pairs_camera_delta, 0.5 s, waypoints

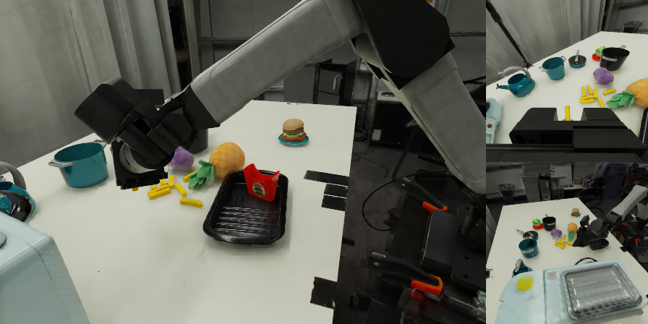R -205 40 529, -50 8 86, 85 -12 51, 9. Camera 380, -4 -88 -47

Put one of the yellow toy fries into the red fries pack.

position x=+144 y=-78 z=+23 rotation rx=-13.7 ry=-4.8 rz=-38.1 grip=-9
